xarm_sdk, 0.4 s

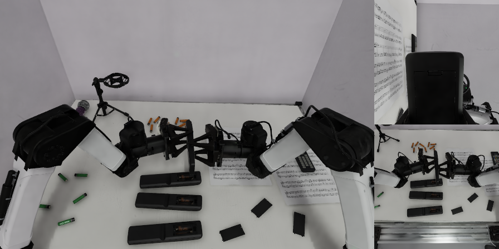R 328 -15 138, 1 100 -2, 1 2 100, 49. L 381 0 136, 35 -94 -1, 2 0 100, 48. Camera -176 7 670, 76 0 -65, 1 -100 2
right.set_servo_cartesian([327.5, -14.8, 137.7, 91.1, -0.7, 179.4])
right.set_gripper_position(442)
left.set_servo_cartesian([380.8, -0.3, 136.1, 90.5, 0.9, 20.2])
left.set_gripper_position(435)

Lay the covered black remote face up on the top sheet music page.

right.set_servo_cartesian([326.8, -14.8, 140.6, 90.7, -0.3, 179.5])
right.set_gripper_position(330)
left.set_servo_cartesian([380.8, -0.3, 136.0, 90.5, 0.9, 20.2])
left.set_gripper_position(361)
